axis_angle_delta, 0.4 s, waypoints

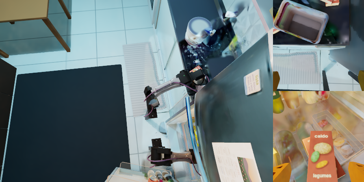R 362 -304 70, 76 -42 -50, -48 -87 1, 68. L 276 241 215, 50 3 -87, 3 -100 -1, 93. Camera -166 -89 1248, 4 31 -95, 99 -11 0

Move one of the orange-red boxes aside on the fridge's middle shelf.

right position: 0.8 -0.6 -4.1; rotation: 0.33 0.40 0.85 0.1; gripper: 6.8
